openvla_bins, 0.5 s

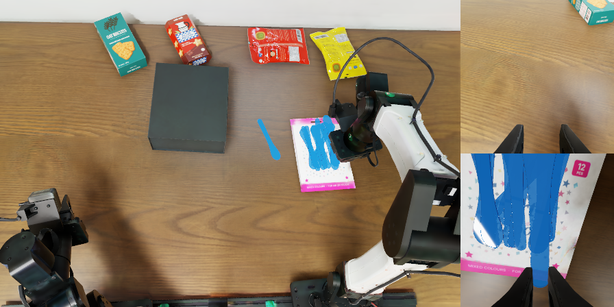R 267 1 921, -6 33 94, 96 -24 15, 11. L -340 98 775, -23 -66 72, 97 -20 13, 25. Camera 924, 7 -34 -94

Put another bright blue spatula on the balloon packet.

130 133 141 128 130 131 0 128 128 128 128 128 128 72
